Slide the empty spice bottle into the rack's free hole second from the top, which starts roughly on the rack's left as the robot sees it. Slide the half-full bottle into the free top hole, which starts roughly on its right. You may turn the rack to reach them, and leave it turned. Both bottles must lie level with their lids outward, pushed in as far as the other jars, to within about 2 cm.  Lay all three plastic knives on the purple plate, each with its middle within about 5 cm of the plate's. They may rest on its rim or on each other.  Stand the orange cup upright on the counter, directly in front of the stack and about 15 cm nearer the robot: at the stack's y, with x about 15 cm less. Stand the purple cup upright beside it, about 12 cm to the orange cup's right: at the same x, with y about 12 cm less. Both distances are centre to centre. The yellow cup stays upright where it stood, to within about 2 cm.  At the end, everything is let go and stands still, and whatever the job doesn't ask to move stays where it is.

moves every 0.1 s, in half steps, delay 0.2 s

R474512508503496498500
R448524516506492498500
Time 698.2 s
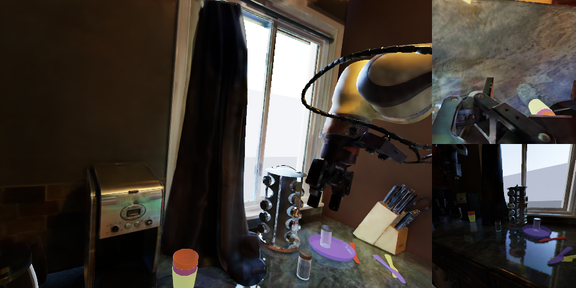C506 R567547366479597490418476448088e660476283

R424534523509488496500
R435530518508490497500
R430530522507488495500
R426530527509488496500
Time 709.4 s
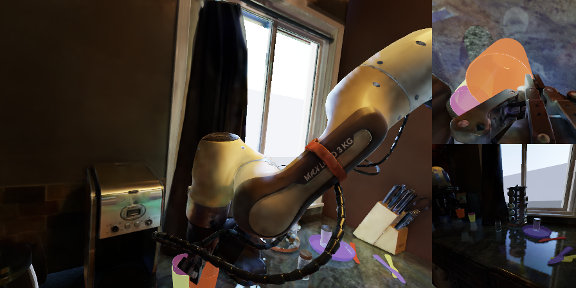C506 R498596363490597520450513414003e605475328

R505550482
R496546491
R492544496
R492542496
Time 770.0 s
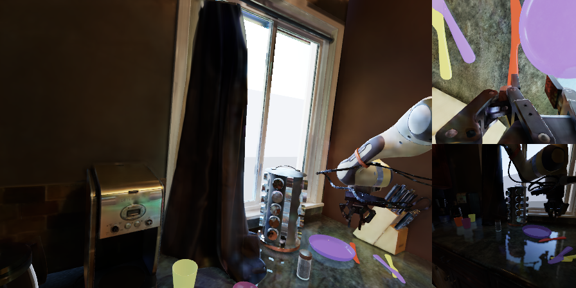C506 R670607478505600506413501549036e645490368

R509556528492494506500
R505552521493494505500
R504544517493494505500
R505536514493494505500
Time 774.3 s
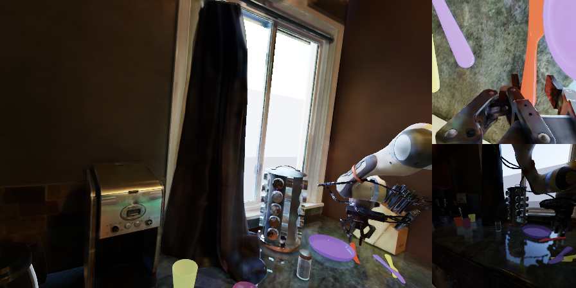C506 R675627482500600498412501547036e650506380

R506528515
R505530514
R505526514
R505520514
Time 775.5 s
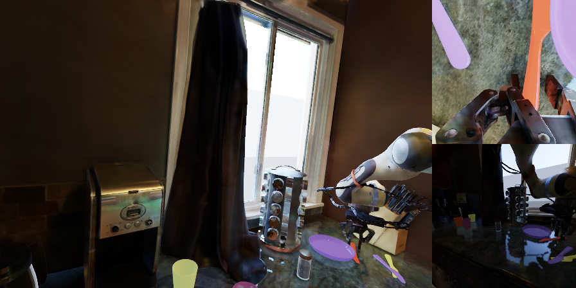C506 R675632483501600500412500547036e651508382

R501498504
R501498504
hold
hold
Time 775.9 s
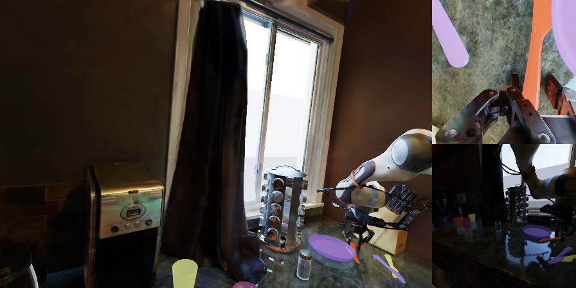C506 R675632484501600501412500547036e651509382

hold
hold
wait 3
R501498497498500501464
R501498497498500501464
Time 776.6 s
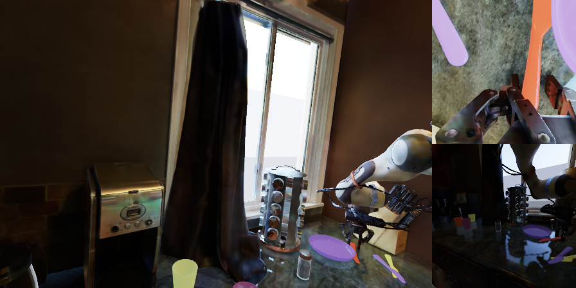C506 R675632484501600501412500547036e651509382

R501498497498500501468
R501498497498500501478
R501500497500500500481
R502500499500500500481
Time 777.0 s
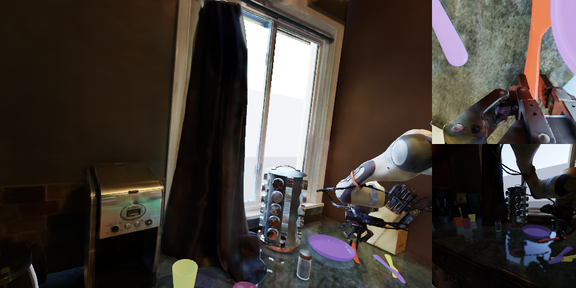C506 R675632484500600500412500547019e651509382

R502500499500500500481
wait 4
R512492479
R520484459
R527452445
R527420433
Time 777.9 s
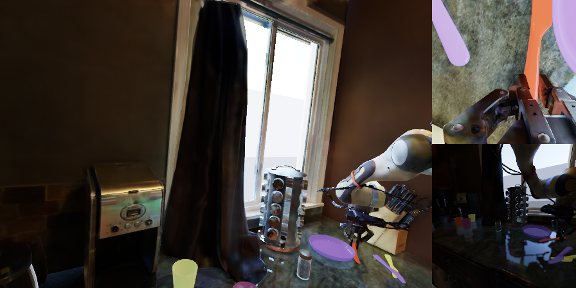C506 R677632483500600500411500546019e651508381

R486402449
R444396461
R408426479
R389456491
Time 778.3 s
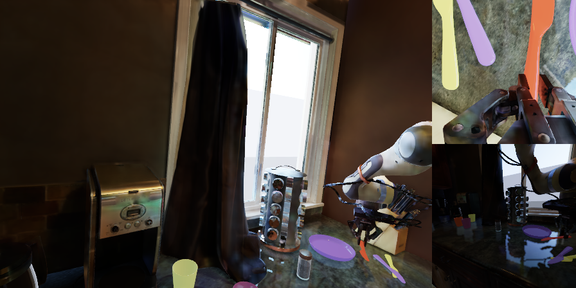C506 R680622479500600501411500546019e650502377

R387482498
R393498503
R404502505
R418500508
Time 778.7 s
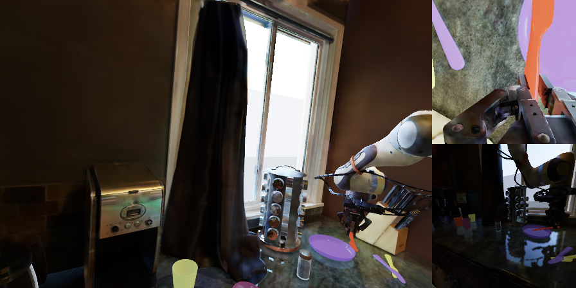C506 R663617480500600501410499544019e645497375

R437500507
R457514505
R473524504
R482530502
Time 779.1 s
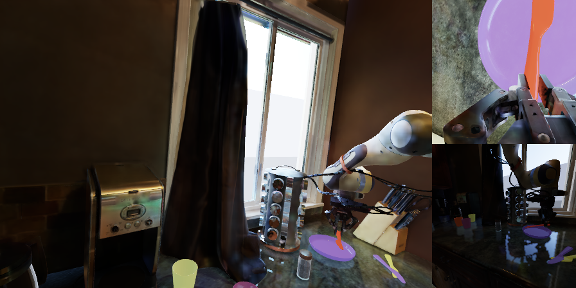C506 R652617482499600500410499544019e641498375

R486530507
R485526510502504496490
R486522515503504498490
R486520515505504497490
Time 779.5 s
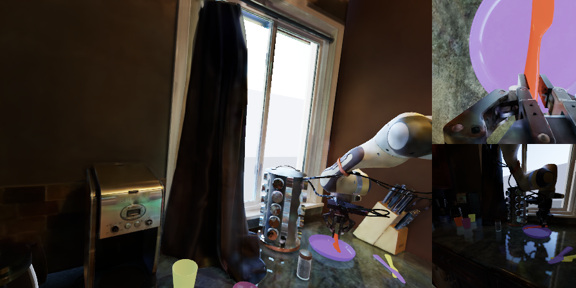C506 R650621480499600498410500545019e641499377

R487520516505506497490
R487520516505506497490
R489514515505506497490
R490508514505504497490
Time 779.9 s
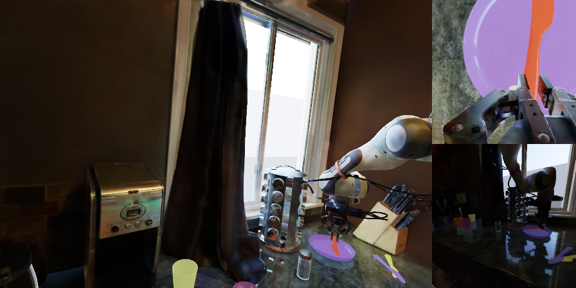C506 R649624481499600498410500545019e640500378

R493504515505504497490
R495502513505504497490
R495502513503504498490
R496502512503504498490
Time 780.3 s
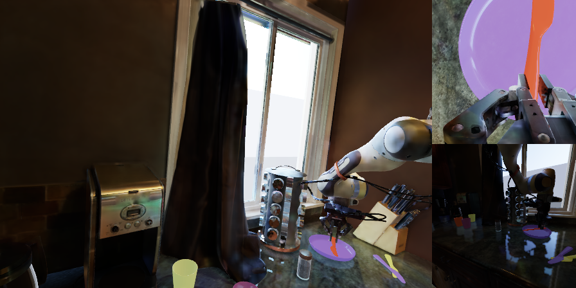C506 R649625481499600498410500545019e640501378

R497502509
R497502507
hold
hold
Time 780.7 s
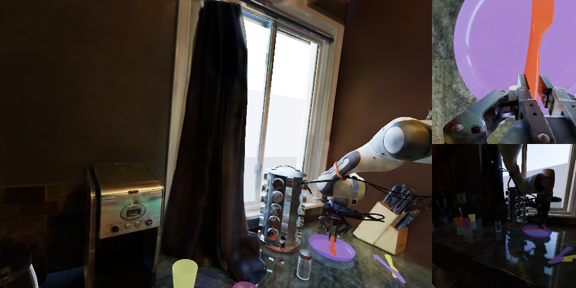C506 R648625482499600500411500546019e640501378

hold
hold
hold
R502500499500500500517
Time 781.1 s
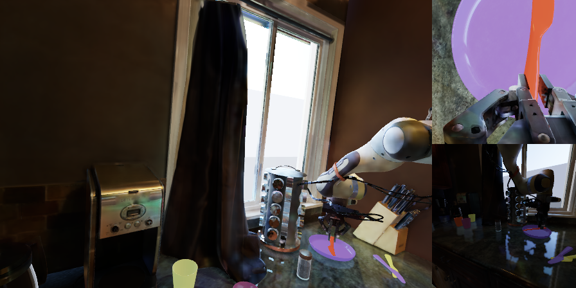C506 R648625483500600500411500546019e640502379

R502500499500500500517
R502500499500500500517
R502500499500500500509
hold
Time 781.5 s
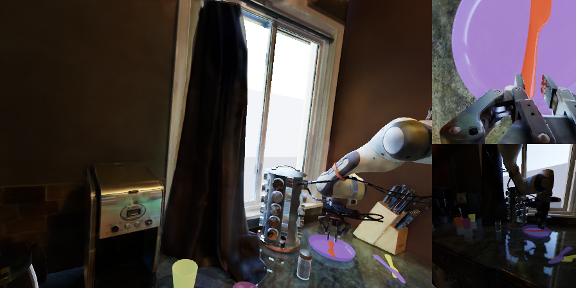C506 R648625483500600500411500546035e640502379

hold
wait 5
R519462489502496499500
R540424480503490498500
R564422466504482499500
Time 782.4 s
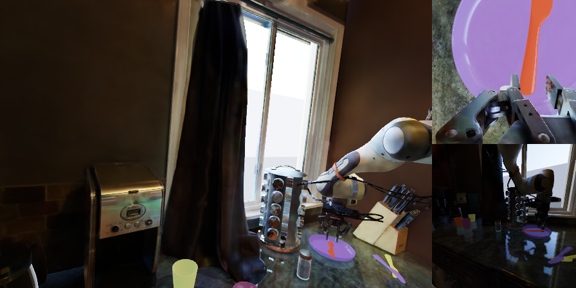C506 R648625483500600500411500546036e640500378

R577432447504476499500
R584452432503474501500
R562472438500478500500
R558480440503476501500
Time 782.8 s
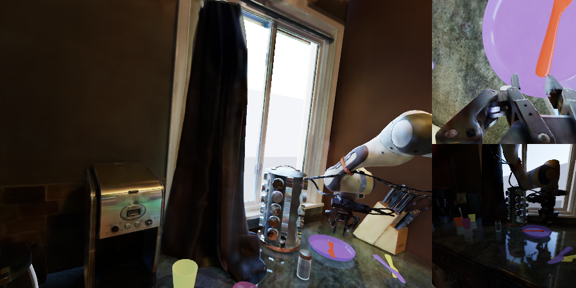C506 R659616481502600504408500539036e643496374

R558482443504474499500
R567480442506472498500
R554480448504476499500
R557478446506476501500
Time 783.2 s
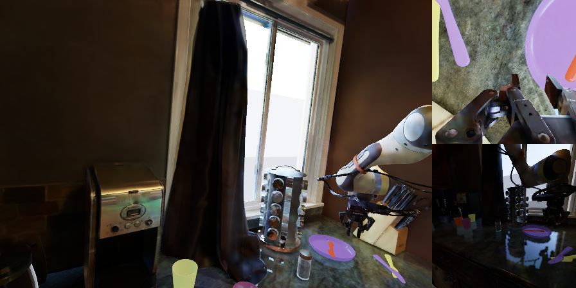C506 R670615475502600505405501530036e647492370

R560478446506474501500
R562480445506472501500
R549482452506476501500
R531500464505482504500
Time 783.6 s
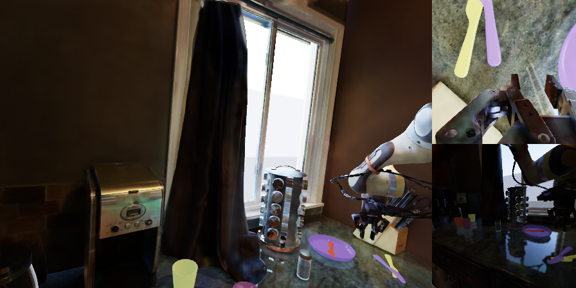C506 R682613469503600507402502520036e650489366

R513514474505486504500
R502524482505488504500
R498526487503490505500
R499524491503492505500
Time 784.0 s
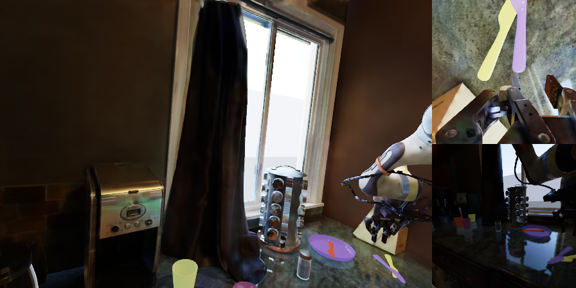C506 R688615464504600509401503513036e653488364

R499522496503492505500
R501518497503494505500
R501518497503494505500
R502518499503494505500
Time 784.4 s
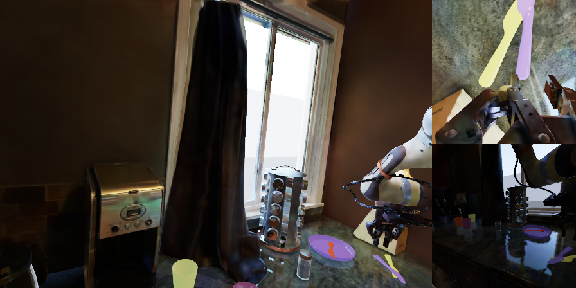C506 R689618464504600509401503511036e653489365

R499516498503494505500
R497512499503494505500
R493506500503496505500
R493502500503496505500
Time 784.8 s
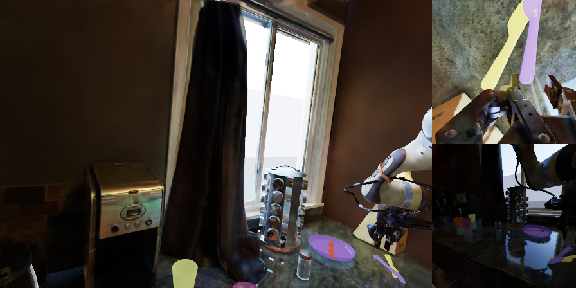C506 R691620463503600509401503510036e654490366

R491500501503496505500
R493498500503496505500
R493498500503496505500
R494498499
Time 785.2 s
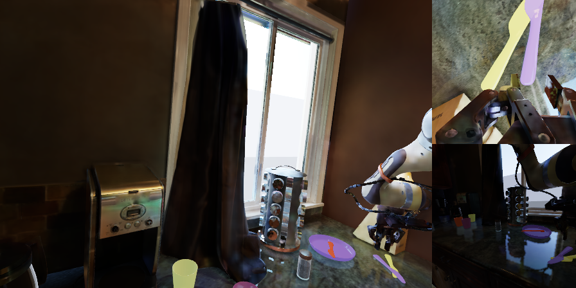C506 R690621463503599510400502509036e654490366

R496498498
R496498498
R498498497
R498498497
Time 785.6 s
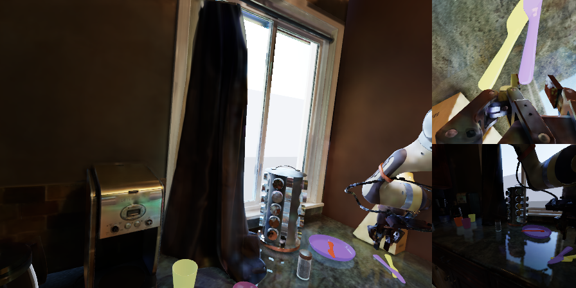C506 R690621464501599511400500508036e655490366

R499496498
R499496498
R499496498
R499496498
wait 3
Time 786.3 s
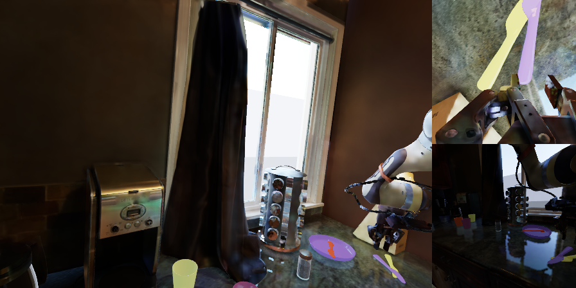C506 R690621464501599511400500508036e655490365

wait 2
R501518502
R501532502500504500500
R502542503
R503548508
R505546511
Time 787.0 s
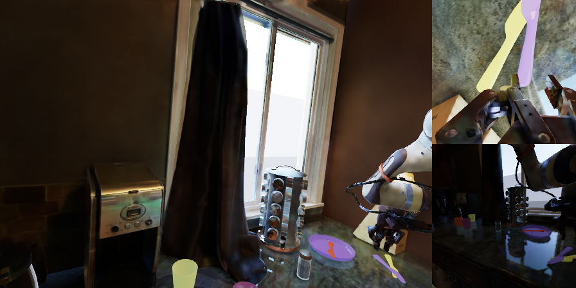C506 R689622462501599511400500508036e655490366

R505542514
R505536514
R506528515
R504526517
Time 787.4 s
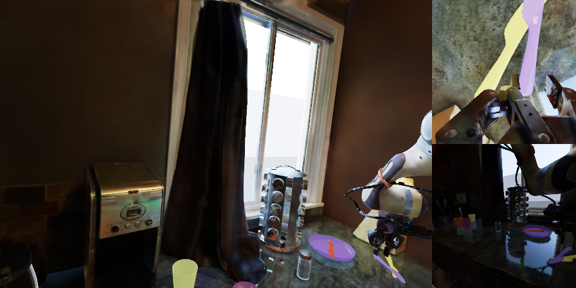C506 R689627462501599511400500509036e655492367

R505526518
R505528518
R505526518
R504522519
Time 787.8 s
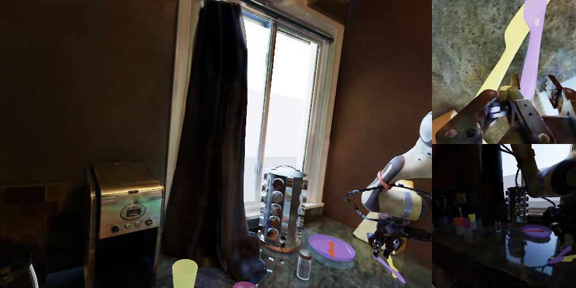C506 R689629462501599511400500509036e656493368

R504516519
R504514519
R505512521
R506512520
